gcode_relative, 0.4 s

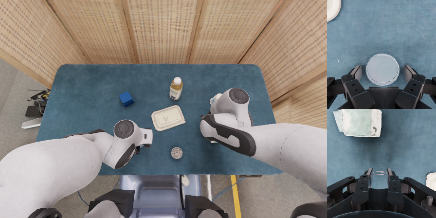R 507 -243 58, 2 3 -100, -21 98 2, 26. L 363 136 16, 0 0 -100, -100 -8 0, 76. Camera 254 -7 852, 35 2 -94, 8 -100 0

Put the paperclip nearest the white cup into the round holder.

T1 G91 G1 X-70.8 Y68.0 Z13.8 A0.2 B-0.2 C-3.9 S0.4
T2 G91 G1 X0.0 Y0.0 Z0.0 A0.0 B0.0 C0.0 S76.0
